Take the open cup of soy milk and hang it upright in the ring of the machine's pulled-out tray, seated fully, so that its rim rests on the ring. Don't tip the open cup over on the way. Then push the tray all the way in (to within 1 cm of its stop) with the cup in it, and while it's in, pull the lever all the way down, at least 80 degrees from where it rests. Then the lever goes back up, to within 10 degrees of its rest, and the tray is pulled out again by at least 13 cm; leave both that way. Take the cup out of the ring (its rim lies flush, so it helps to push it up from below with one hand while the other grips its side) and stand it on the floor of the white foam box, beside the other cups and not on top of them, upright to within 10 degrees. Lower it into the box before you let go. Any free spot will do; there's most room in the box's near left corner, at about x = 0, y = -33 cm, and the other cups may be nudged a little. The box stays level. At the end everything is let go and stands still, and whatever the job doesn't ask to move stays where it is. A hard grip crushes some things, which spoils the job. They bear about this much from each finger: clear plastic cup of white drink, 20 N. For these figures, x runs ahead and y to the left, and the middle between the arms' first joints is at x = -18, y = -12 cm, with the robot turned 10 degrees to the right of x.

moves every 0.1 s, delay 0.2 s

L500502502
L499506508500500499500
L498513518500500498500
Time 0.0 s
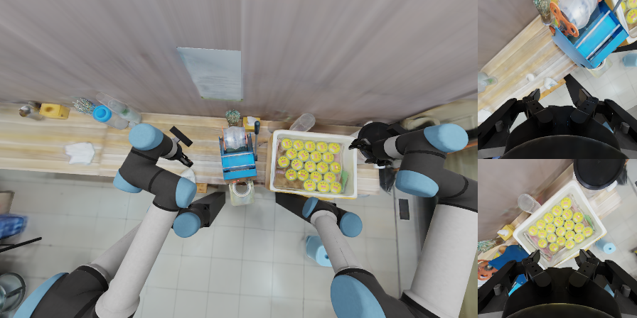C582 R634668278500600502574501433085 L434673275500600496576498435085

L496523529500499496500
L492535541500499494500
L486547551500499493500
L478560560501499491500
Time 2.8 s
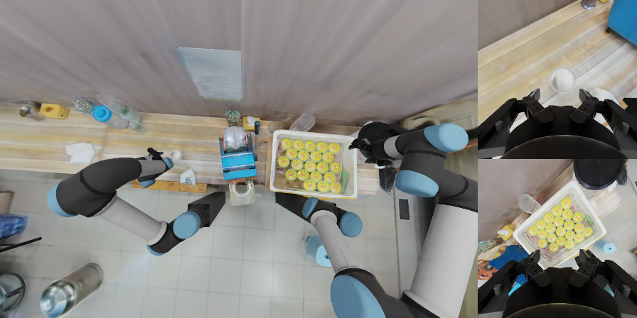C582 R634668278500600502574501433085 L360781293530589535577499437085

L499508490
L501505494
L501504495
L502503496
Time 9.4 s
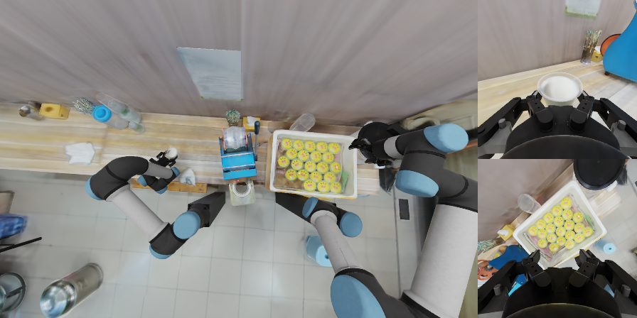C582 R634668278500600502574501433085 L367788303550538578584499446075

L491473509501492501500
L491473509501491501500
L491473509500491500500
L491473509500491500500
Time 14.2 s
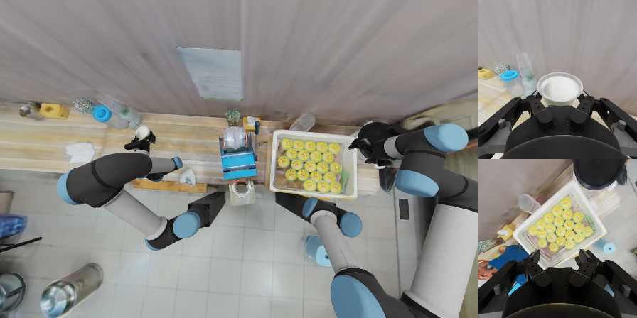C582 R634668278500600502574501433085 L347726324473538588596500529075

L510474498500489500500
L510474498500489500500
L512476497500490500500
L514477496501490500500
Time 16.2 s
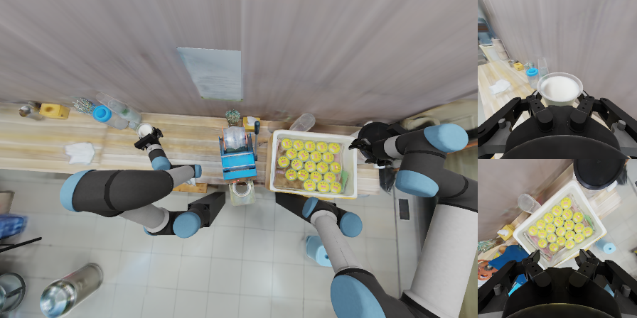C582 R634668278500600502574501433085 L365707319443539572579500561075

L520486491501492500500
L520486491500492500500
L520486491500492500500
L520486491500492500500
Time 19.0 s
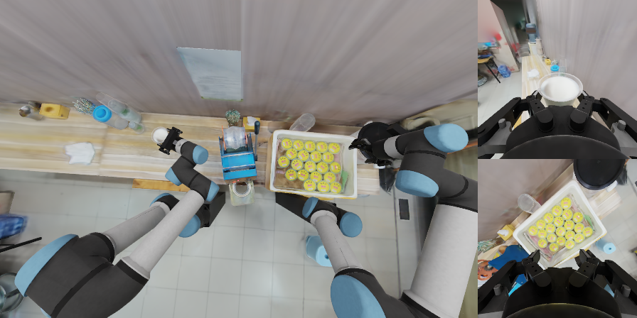C582 R634668278500600502574501433085 L397688305419540542546500589075

L520485491501492499500
L520486492501493499500
L519487492501493500500
L518489493500493500500
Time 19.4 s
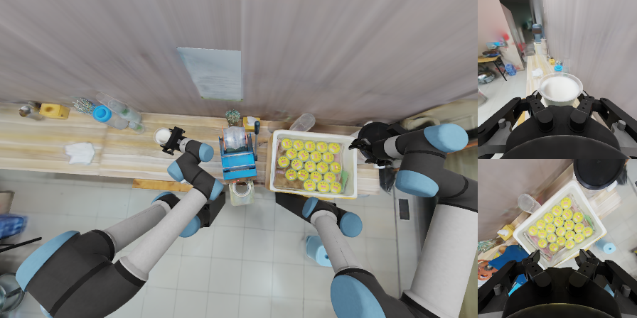C582 R634668278500600502574501433085 L403685303416541535539501592075

L516490494500494500500
L515491494500494500500
L513492495500495499500
L512492495500496499500
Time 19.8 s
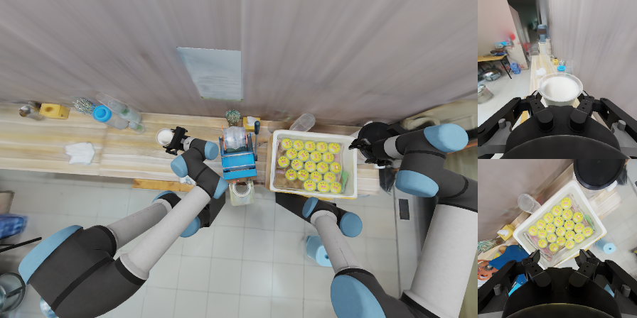C582 R634668278500600502574501433085 L407682302414540531534500594075

L511493496500496499500
L510494497501496500500
L509494497501497500500
L508495497501497500500
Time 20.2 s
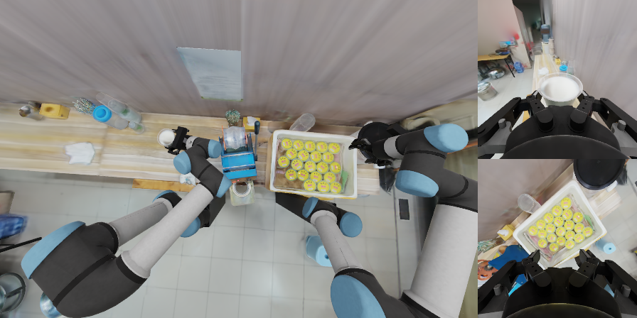C582 R634668278500600502574501433085 L410680300413541527530501595075

L508495497
L507496498500498500500
L506496498
L506496498500498500500
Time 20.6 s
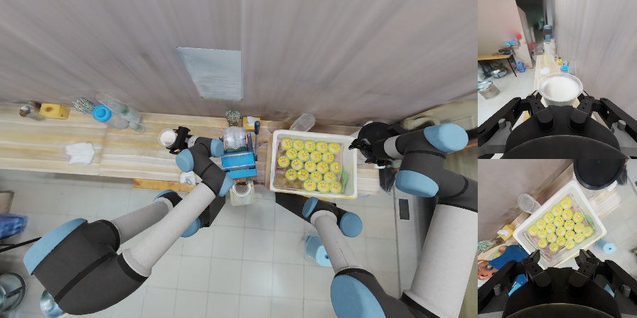C582 R634668278500600502574501433085 L412679299412541525528500596075

L505497498
L505497498
L504497499500498499500
L504497499
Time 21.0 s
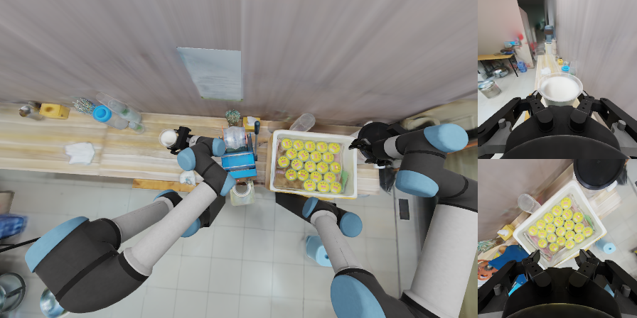C582 R634668278500600502574501433085 L413679299412540524527500596075

L504497499
L504497499
L504497499500498500500
L504498499
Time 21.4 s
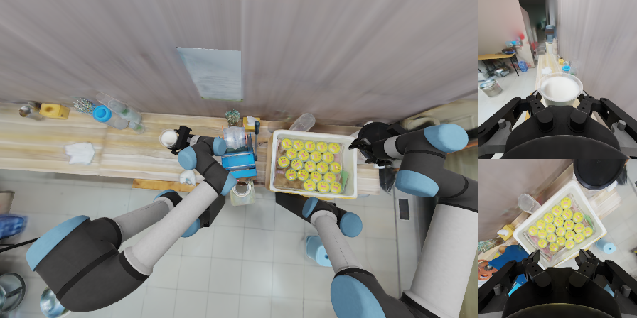C582 R634668278500600502574501433085 L414678299412541523525501597075

L504498499
L504498498
L504498499501498500500
L503498499
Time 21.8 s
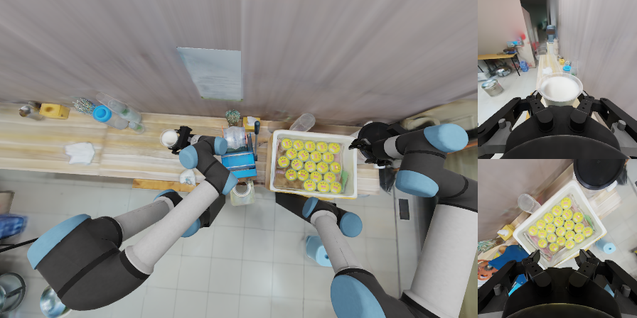C582 R634668278500600502574501433085 L415678298411541522524501597075

L502498499
L502499500
L501499500
hold
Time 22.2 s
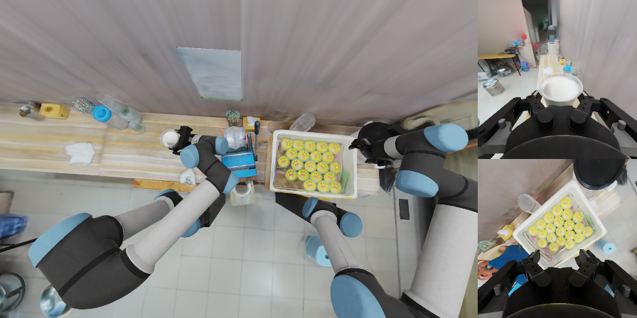C582 R634668278500600502574501433085 L415677298411540521523500597075

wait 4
L507503498499501499500
L527510492499500497500
L555521481498500495500
L586533465498498493500
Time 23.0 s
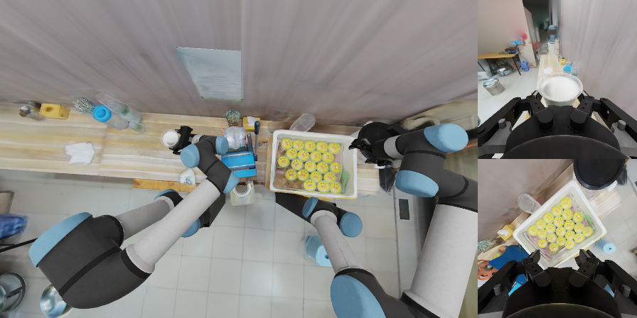C582 R634668278500600502574501433085 L416677298411541521523500597075

L612541444497497493500
L594534451497497494500
L604535431497496496500
L607534412498495498500
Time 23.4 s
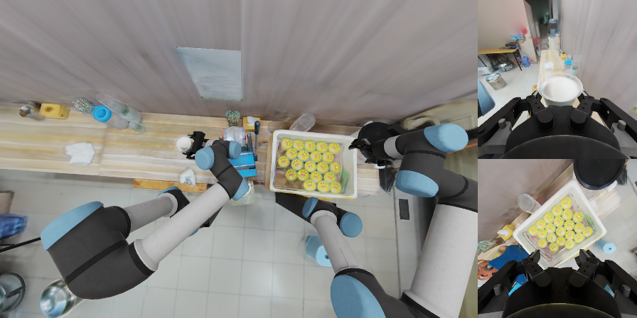C582 R634668278500600502574501433085 L434684291413546519522500598075

L585527425499495499500
L586526408500494501500
L580523397501494503500
L561517416501495503500
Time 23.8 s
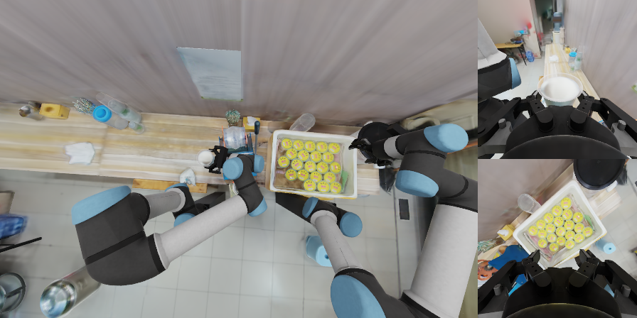C582 R634668278500600502574501433085 L458692274414549515518502598075

L555515410502495505500
L545511416502495505500
L534508429502496505500
L523506449502497504500
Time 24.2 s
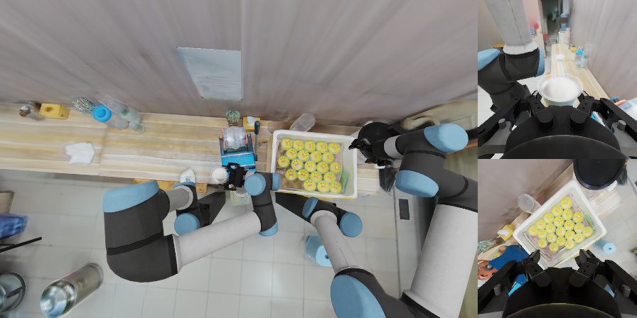C582 R634668278500600502574501433085 L475697253412547512514501599075

L513503469501498503500
L506502484
L503501492
L501500497
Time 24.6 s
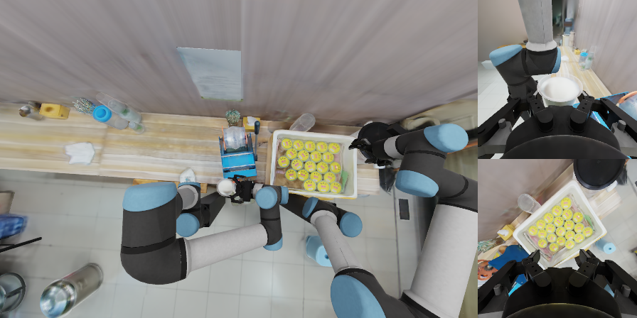C582 R634668278500600502574501433085 L482698239411544510511500599075

hold
hold
hold
hold
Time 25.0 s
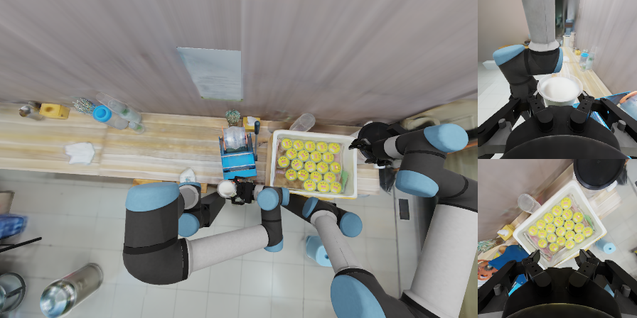C582 R634668278500600502574501433085 L482698237410543509510500599075

L502505500500503500500
L508519500500509500500
L516538499501519500500
L524560498501531501500
L531578496501542502500
L536591493502551503500
L538596491502556503500
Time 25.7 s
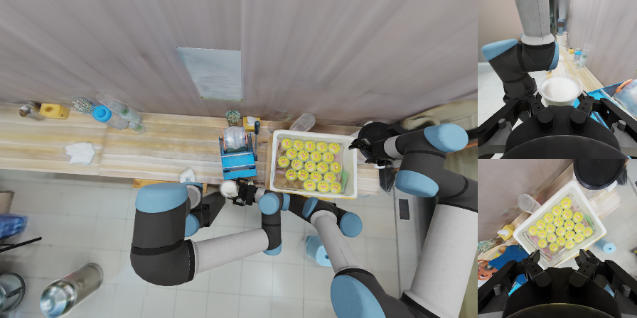C582 R634668278500600502574501433085 L486706237412543522524500597075

L538595489503559504500
L536587488503558504500
L532574488503554504500
L526559489503547504500
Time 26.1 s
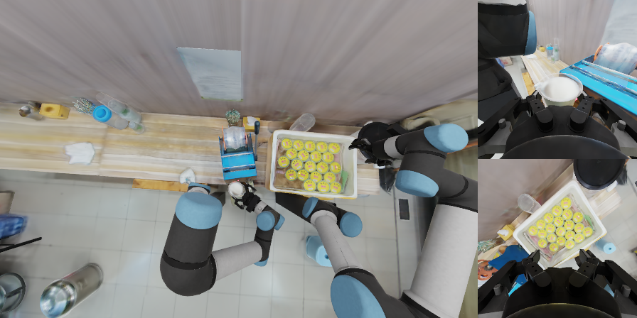C582 R634668278500600502574501433085 L495728235429540558563499578075

L519542491503535503500
L512526494502523502500
L506515497501514501500
L502507499501507501500
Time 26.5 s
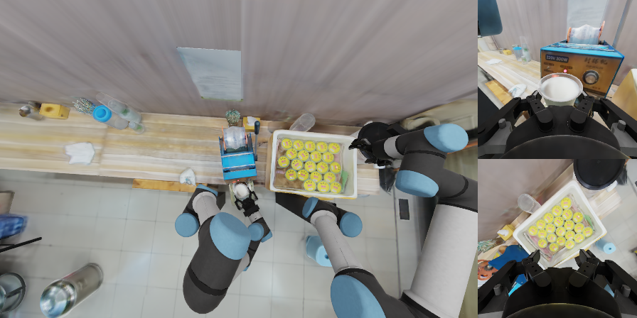C582 R634668278500600502574501433085 L502744232456537582588500547075

L500503500500504500500
hold
hold
hold
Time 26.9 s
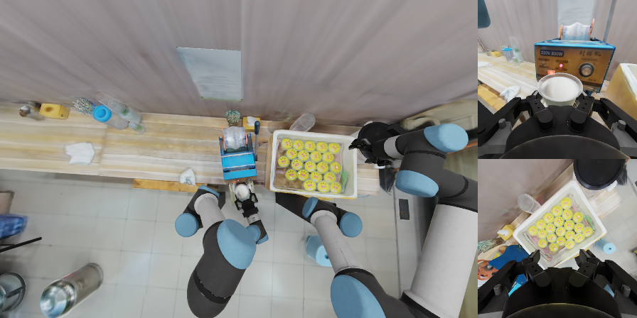C582 R634668278500600502574501433085 L504746232463536586592500539075

hold
hold
hold
hold
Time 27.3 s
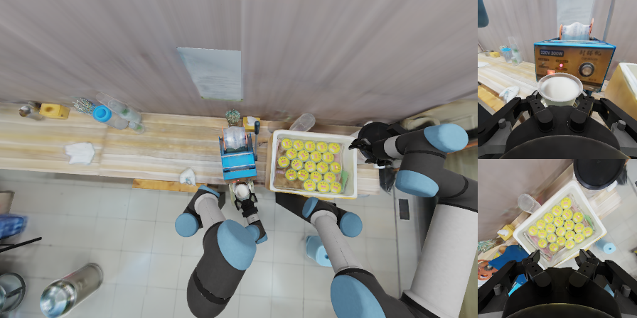C582 R634668278500600502574501433085 L503747232464536586592500538075

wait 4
R496500501501498501500 L500506502502499501500
R493500503502496502500 L500512503504499502500
R489499504503494502500 L500517505506499503500
R486499505503492503500 L500521506507500503500
R485499505503492503500 L500523507507500503500
R487500504503493503500 L500520506506500502500
